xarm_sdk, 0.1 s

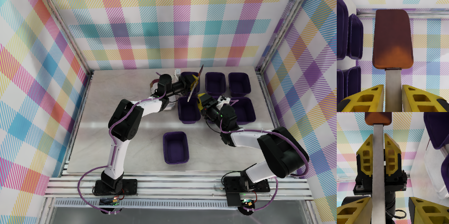R 367 -106 198, 85 53 -6, -5 -3 -100, 37. L 472 -98 209, 41 -91 -2, 2 -1 100, 16. Camera -159 26 947, 52 2 -85, -1 -100 -4
right.set_servo_cartesian([367.4, -106.0, 197.5, -93.2, 0.1, -58.2])
right.set_gripper_position(341)
left.set_servo_cartesian([472.1, -98.0, 209.3, 91.0, 0.6, 24.0])
left.set_gripper_position(145)

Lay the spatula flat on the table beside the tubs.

right.set_servo_cartesian([372.2, -104.2, 212.4, -90.0, 0.5, -58.8])
right.set_gripper_position(349)
left.set_servo_cartesian([471.0, -98.9, 213.2, 90.2, 0.1, 23.3])
left.set_gripper_position(0)
